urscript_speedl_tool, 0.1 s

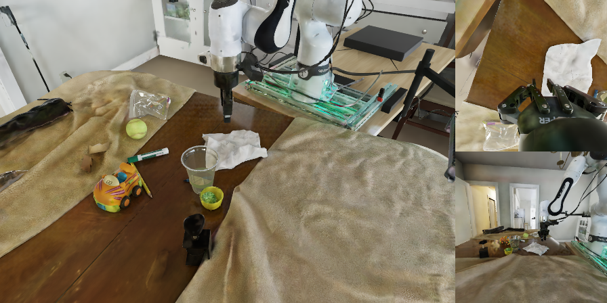R 1 542 825, 2 100 0, 8 0 -100, 35. Camera 605, 0 64 77, 100 -1 0

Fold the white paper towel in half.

speedl(in_tool([0.000, -0.002, 0.029, 0.00, 0.00, 0.00]), a=5)
rq_move(153)
